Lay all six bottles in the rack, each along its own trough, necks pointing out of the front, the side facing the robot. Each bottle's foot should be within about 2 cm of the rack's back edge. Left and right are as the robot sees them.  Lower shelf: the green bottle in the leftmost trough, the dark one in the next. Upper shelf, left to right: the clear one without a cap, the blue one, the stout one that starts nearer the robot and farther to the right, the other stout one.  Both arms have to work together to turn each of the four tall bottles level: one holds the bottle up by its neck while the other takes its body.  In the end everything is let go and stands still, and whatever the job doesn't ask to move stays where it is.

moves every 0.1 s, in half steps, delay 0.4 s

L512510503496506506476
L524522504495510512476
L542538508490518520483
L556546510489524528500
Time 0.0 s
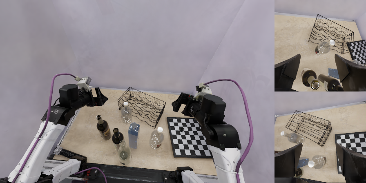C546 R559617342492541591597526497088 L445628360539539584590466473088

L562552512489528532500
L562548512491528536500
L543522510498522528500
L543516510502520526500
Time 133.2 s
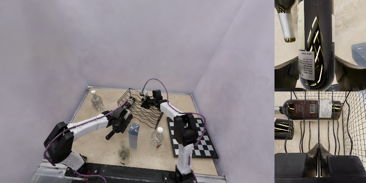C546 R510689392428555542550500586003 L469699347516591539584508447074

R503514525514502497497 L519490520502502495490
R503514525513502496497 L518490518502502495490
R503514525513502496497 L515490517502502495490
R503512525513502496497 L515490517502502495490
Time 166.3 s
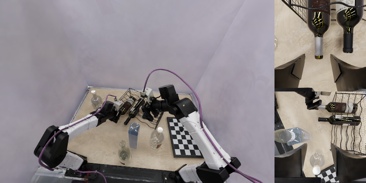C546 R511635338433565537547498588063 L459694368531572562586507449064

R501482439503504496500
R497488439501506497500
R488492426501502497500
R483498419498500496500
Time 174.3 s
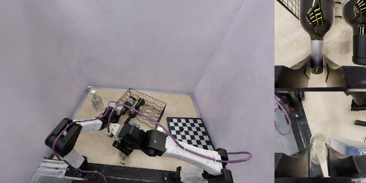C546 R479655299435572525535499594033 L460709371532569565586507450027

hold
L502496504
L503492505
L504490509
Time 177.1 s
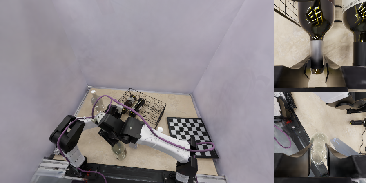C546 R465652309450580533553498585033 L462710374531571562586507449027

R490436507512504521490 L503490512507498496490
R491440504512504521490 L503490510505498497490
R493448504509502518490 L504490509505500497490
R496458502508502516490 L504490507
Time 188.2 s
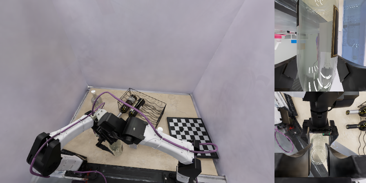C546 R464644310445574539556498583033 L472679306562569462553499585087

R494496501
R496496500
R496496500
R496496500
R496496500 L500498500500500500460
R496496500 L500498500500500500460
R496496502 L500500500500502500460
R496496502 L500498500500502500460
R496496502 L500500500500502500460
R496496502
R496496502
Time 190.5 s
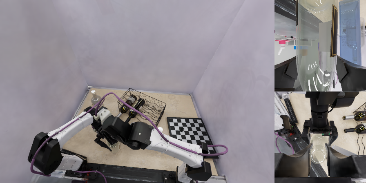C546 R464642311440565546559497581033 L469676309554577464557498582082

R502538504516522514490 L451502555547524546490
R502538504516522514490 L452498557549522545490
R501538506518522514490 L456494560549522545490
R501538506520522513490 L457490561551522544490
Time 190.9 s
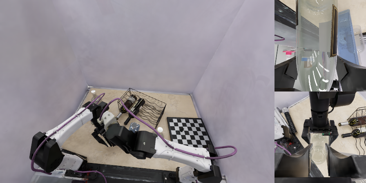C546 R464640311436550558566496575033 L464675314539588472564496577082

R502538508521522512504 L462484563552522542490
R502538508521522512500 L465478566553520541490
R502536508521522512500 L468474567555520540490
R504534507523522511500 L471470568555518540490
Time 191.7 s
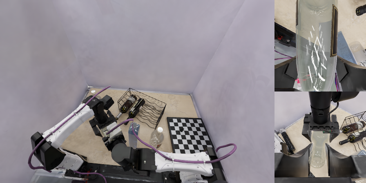C546 R464639310442518579580498560033 L455669326503600505580495559082

R498566505519518489500 L475458568555510531490
R492608502515514468500 L476454570553506526490
R481626494513508454514 L481454565550502520490
R475628490513504449500 L486452562548500517490
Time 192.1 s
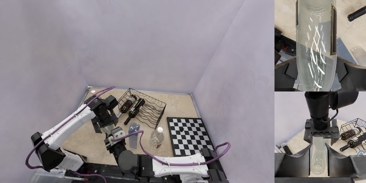C546 R466632310449497586585509552031 L455665329492597522587497549082

R471628490512502447496 L488450562549500514490
R468628489510498444487 L489454559546498511490
R466630490511498441490 L489454559546496511490
R463628489512498438500 L489450559547496510490
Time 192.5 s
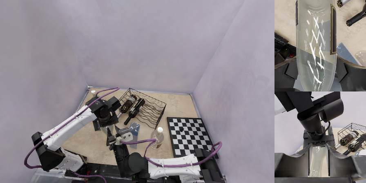C546 R469627312461484591588522541038 L454663331484593533591501541082

R460630486511496437500 L490452556544496508490
R456630488510494435500 L489456554540494505490
R456628488508492434500 L488458553538492504490
R456626488507490432500 L488458553537492502490
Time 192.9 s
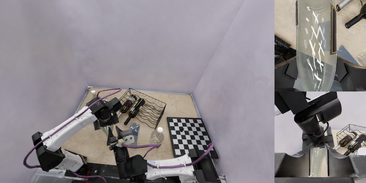C546 R470627312467480592589525538031 L454662332481590539593503538082

R454628487506490430500 L490458552537492502490
R454622487505490433500 L490460552537492502490
R459598489505490442500 L491462549536490500490
R471576494505494451500 L493468541529492499490
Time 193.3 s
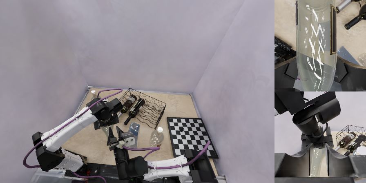C546 R471627312469478593590526536031 L454661333480589541593504536082

R481558498502496459500 L493474530524494499490
R489542501499500467500 L489480519516494501490
R494528501499500476500 L487486511511496504490
R496516502498500483500 L487494506506496504490
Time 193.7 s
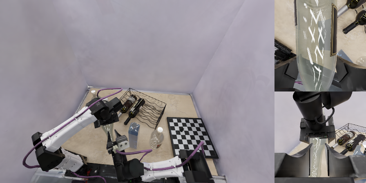C546 R467637311463481591591513539031 L453659336479585548593502537082

R499510503499502489500 L493500504
R501504502499502494500 L496502500
L497504499
L497504499
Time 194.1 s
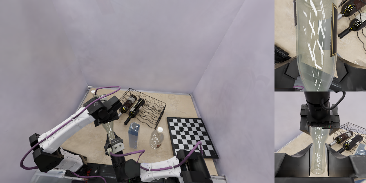C546 R465642311460484590591501541031 L453656339479582554592498539082

R504496503
R504496503
R504494503
R504492503 L499504498
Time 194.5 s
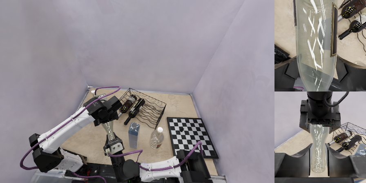C546 R465644311459486590591498541031 L453656339478581555592498539082

R504492503 L499504498
R503492501 L499504498
R504492503 L501504497
R503492501 L501504497
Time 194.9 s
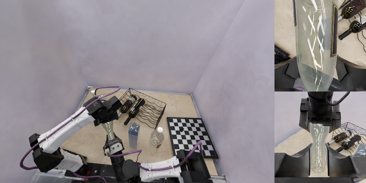C546 R465644311459487590591496541031 L453656339478581555592498540082

R503492501500500504524 L499504498
R503492501500500504524 L499504498
R500492500500500504518 L499504498
R500492500 L501504497
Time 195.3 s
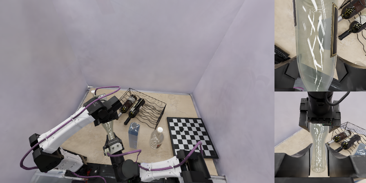C546 R465644311459487590591496540031 L453655339478581555592498540082

R500492500 L499504498
R500492500 L499504498
R500492500 L499504498
R500492500 L501504497
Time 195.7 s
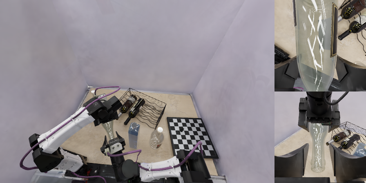C546 R465644311460487591592496540054 L453655339478581555592498540082

R499494498
R503498492
R504502485
R515506466
R523512447
R534522428
R544532421500500491500
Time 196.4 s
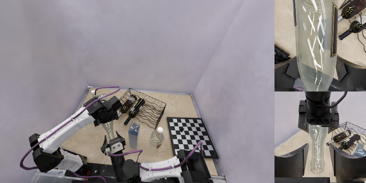C546 R465643311461486591592498540054 L453656339478581555592498540082

R540534440500504491500
R535524454503502488495 L505502511499508503490
R529516468503500483495 L510500520500514504490
R518512478507494474500 L518502538501524506490
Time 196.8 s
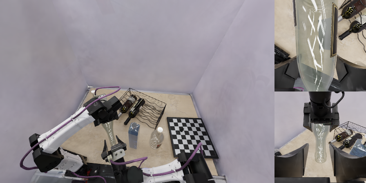C546 R467642303459485590591502542054 L453656339478581555592498540082

R509502482510490471500 L529502555504532507490
R501494497513486467500 L540504572504540509490
R487496504515480462500 L550506585504546509490
R476498514515474457500 L557508594506552508490
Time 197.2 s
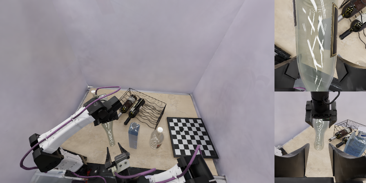C546 R471641295458485590590503543050 L452656340478581555593500536082

R469500524514470455500 L562504603508556507490
R468500534510468457500 L563498611512558505490
R468502534506464457500 L566496617513560505490
R469520518501470462500 L560490595514546497490
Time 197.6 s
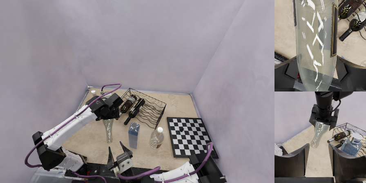C546 R474636294454485588589498546050 L454657346481579558597507523082

R473526518496468460500 L562486599516546497490
R478532519493466459500 L564480604519548493490
R482532518493472463500 L559476594518542491490
R498524528489472463500 L563480605520542490490
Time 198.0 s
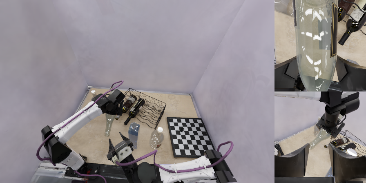C546 R474628303444487582583484554050 L458662359488580559598517496082

R502524523483470461500 L566478612522544491490
R500528518485472465500 L565470602523540489490
R515528522480474463500 L568474612525540488490
R521534516475470459500 L567476614525540488490
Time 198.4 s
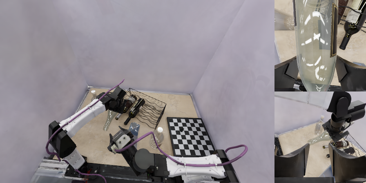C546 R473626308434495575574476563050 L460666367494580560595523478082

R516534510477474462500 L564468604523534484490
R533530513474474461500 L566474612525532483490
R541538507470470457500 L569480613523530484490
R531542500473474462500 L565470597524526481490
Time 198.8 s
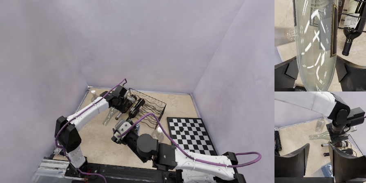C546 R476623313428505570566472570050 L463670375499580559590527465082

R546538502468476462500 L570476597522520481490
R547550497463472456500 L570482593519514480490
R561554497458470450500 L566482590517510480490
R573552500455472449500 L562488581515508481490
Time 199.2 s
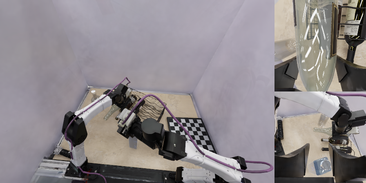C546 R482620318423522560553471580050 L466676386504581558583530453082

R572568483453468449500 L550478560515506481490
R570576475449468451500 L542464549516506479490
R564582471449468456500 L538462541516506479490
R555578471452472461500 L537462540516506479490
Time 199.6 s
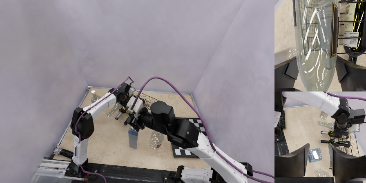C546 R492616322423537551545475586050 L471681394506581558580530449082

R534568470461476470500 L537462540516506479490
R520566472465478475500 L537462540516506479490
R512562479470480479500 L535462539515504481490
R505552487474484484500 L532464533516504483490
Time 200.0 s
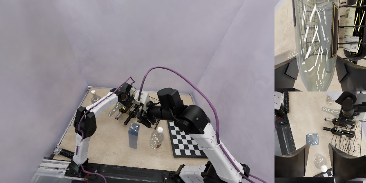C546 R504619323427557536534484593050 L472682396506581558580531449082

R497548495480490487500 L523470524514502487490
R488542497485492492500 L514480515509502491490
R483538497488494493500 L505486506505500496490
R480542501489494492500 L501490502
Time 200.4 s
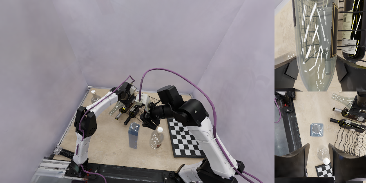C546 R508625320430568523526493596050 L474681398510580559581528448082

R477546502490494494500 L498492501
R473546504490496494500 L498492501
R477542507491496495500 L498492501
R481530507494498496500 L498494501
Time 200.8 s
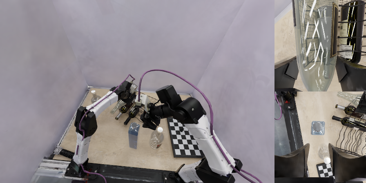C546 R508627320431570520524496597050 L477679401514577562581526448082

R485528505494498496500 L498494501
R488526503493498495500
R490528503493498495500
R489528501493498495500
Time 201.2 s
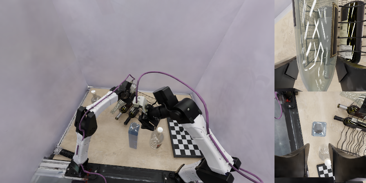C546 R507629320432571518522497597050 L477678401515577562581526448082

R490526503493498495500
R492518502494500496500
R494510505
R497506504
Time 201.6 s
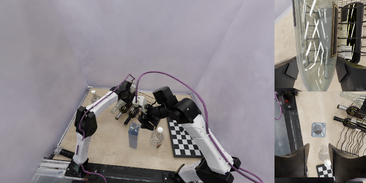C546 R506630320432571518522497597050 L477678401515577562581526448082

hold
hold
hold
hold
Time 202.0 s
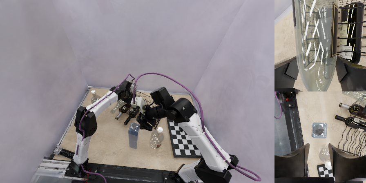C546 R505632320433572516522499598050 L477678401515577562581526448082

R487514502 L500504504503498501490
R473528504 L503508510504498500490
R461542508 L509512518508498498490
R459536511 L511516523510498497490
R468520516506502504500 L513518522510498497490
R472512516509504505500 L511530517
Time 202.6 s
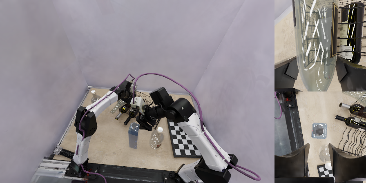C546 R504634320433573515522500598050 L477678401514577563581527448082

R475510517507504505500 L508540512
R478516513505502502500 L507548505
R483508511 L505552502
R486504512505502502500 L504558498495500503490
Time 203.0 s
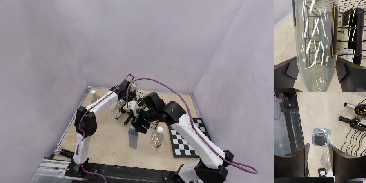C546 R499641320434574512520502598050 L477676403515574566582528450082

R486508512 L504560498495500503490
R487512509 L504560500495500503490
R491510509 L504562500495500503490
R495504507 L504562500495500503490
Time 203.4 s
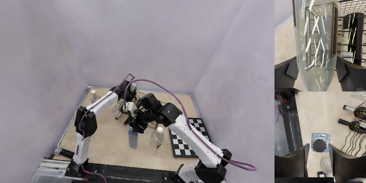C546 R495643321433573514521500598050 L478676405515572568583528452082

R499500507 L504564500495500503490
R500500504 L504566498493500504490
R500500504 L504562498493500504490
R500500504 L504558498495500503490
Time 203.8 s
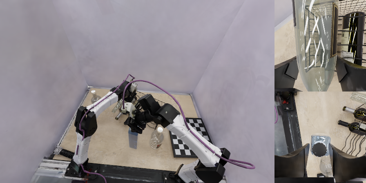C546 R494645322433573514521500598050 L478677405515572568583528452082

L504556498495500503490
L503554496495500503490
L503552496495500503490
L503546496495500503490
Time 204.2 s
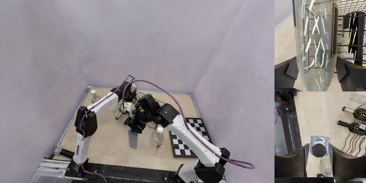C546 R494645322433573515521499598050 L478679405515572568583528452082

L504534498
L502530495495502503490
L502530495494502501490
L502530495494502501490
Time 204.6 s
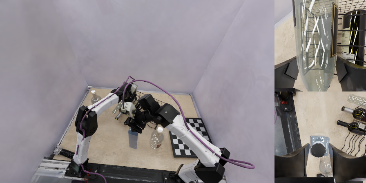C546 R494645323433573516522499598050 L478681405515572568583528452082

L502528495491502500490
L501528493491500500490
L500526491491500500490
L500526491491500500490
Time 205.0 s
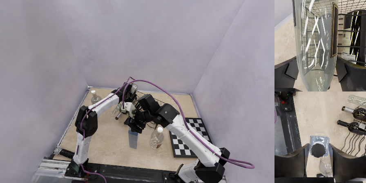C546 R494645323433573516522499598050 L478682406514571569583531453082

L500526491491500500490
L500526491491500500490
L501524493491500500490
L500526491491500500490
L501524493491500500490
L500524491491500500490
L500524491491500500490
L501524493491500500490
R500498500500500500460 L502516490490500498490
R500498500500500500460 L503508488488500499490
R500498500500500500461 L500510487488500499490
R500498500500500500468 L498512483488500499490
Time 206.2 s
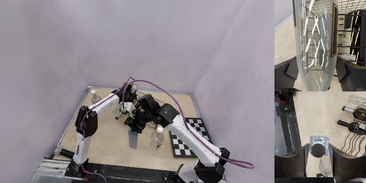C546 R494645323433573516522499598050 L478682406514570570582531453082

R500498500500500500468 L498514483488502499490
R500498500500500500468 L498518483488502499490
L498522483488502499490
L499526485488502499490
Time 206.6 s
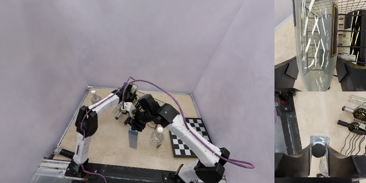C546 R494645323433573516522499598033 L478682406513571570582531453082

R502486499 L500528487488502499490
R502474499 L503530488488502499490
R502446499 L504532489488502499490
R503420496 L505532491488502499490
R503412496505500506490 L505532491488502499490
R505420493505500506490 L505532491488502499490
R491446482501506502490 L504532489488502499490
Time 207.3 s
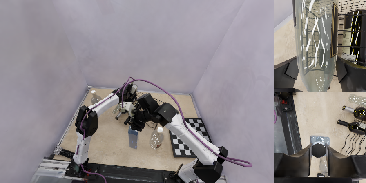C546 R493645323434574515522500598033 L478682406513571570582531453082

R475464477497512499490 L504532489488502499490
R457478472498516501490 L505532491488502499490
R455484477499518503490 L502532490488502499490
R464482486502522504490 L504532489488502499490
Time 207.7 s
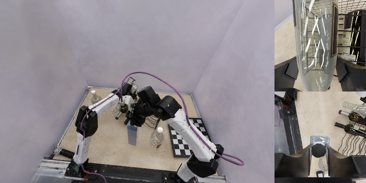C546 R492634324433572516522498598033 L478682406513571570582531453082

R472476498505520506490 L504532489488502499490
R477476502506520508490 L504532489488502499490
R482478504507516510490 L505532491488502499490
R480476505507514510490 L504532489488502499490
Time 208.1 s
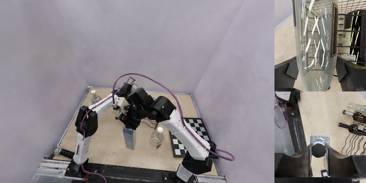C546 R486633318436576516525500597033 L478682406513571570582531453082

R478476506508512512490 L504532489488502499490
R474476506508512512490 L504532489488502499490
R472476507509512513490 L504532489488502499490
R475474508509510513490 L504532489488502499490
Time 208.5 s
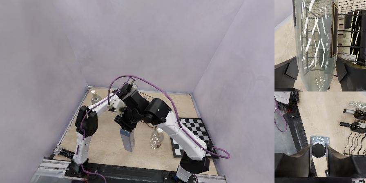C546 R483633317439577520532500595033 L478682406513571570582531453082

R479470512510508515490 L504532489488502499490
R485470514509506513490 L504532489488502499490
R487470515509506513490 L505532491488502499490
R487470515509504513490 L505532491488502499490
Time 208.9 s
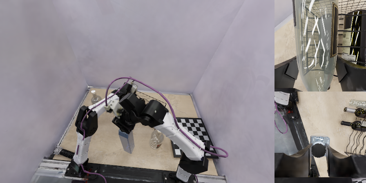C546 R481634315441578522535500594033 L478682406513571570582531453082

R488468512509504513490 L504532489488502499490
R489468510509502513490 L504532489488502499490
R493472508508502512490 L504532489488502499490
R495482504506500508490 L505532491488502499490
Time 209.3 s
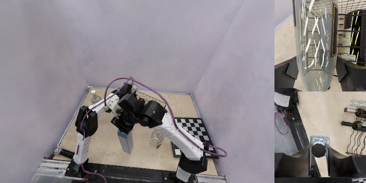C546 R480635315441578523537501593033 L478682406513571570582531453082

R503488501 L504532489488502499490
R505492497 L504532489488502499490
R507494496 L505532491488502499490
R509496496 L504532489488502499490
